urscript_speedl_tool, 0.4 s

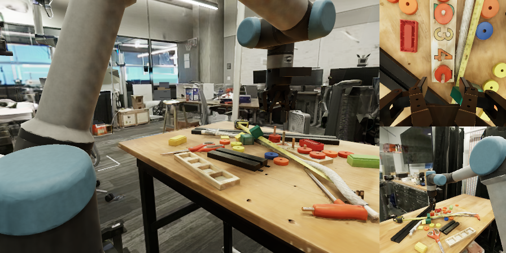R 277 126 691, 0 100 0, -94 0 -34, 51. Camera 218, 0 21 98, 100 2 0

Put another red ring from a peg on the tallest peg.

speedl(in_tool([0.293, -0.004, 0.083, 0.00, 0.00, 0.00]), a=5)
rq_move(101)
